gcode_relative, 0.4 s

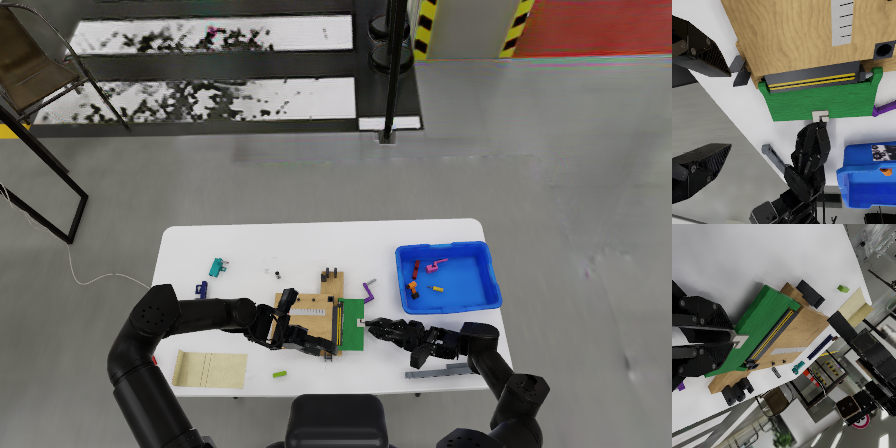R 409 -115 42, 32 89 -34, 71 1 71, 15. L 317 24 103, -15 -72 -68, -11 -67 73, 76. Camera 55 -30 1339, 49 2 -87, 1 -100 -2

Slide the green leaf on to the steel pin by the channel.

T1 G91 G1 X6.3 Y-2.3 Z0.5 A2.2 B0.3 C2.5 S0.0
T2 G91 G1 X0.0 Y0.0 Z0.0 A0.0 B0.0 C0.0 S76.2
